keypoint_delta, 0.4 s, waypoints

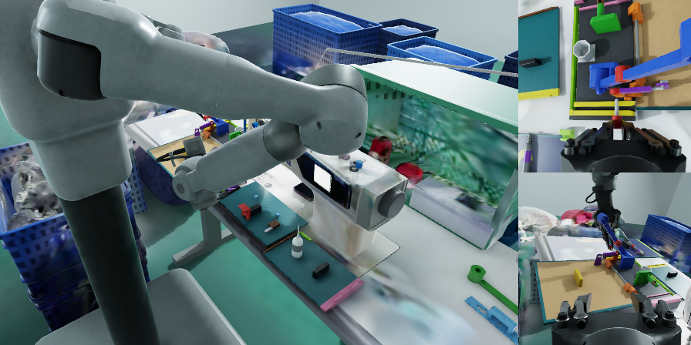R -151 588 930, -10 37 92, 95 -23 19, 58. L -197 643 1261, 35 93 -6, -77 25 -58, 13. Camera 711, 0 58 82, 100 0 0

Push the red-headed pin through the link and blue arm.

R500500500504499500496501499 L504498496504499505493503497
